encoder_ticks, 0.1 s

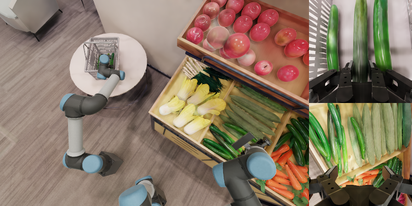R joints -214 -93 75 -106 -85 -104, 562 -442 550, 50 -23 -83, 80 -25 55, 85. L joints -157 -39 66 -136 -71 -5, 698 781 62, 16 41 -90, 54 -80 -27, 27. Camera 243 -92 1298, 30 20 -93, 56 -83 0
-388,995,2905,843,1084,867,85,267,1606,2799,500,1235,1994,27

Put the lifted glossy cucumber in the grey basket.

-388,995,2905,843,1084,867,85,268,1606,2799,499,1234,1994,7
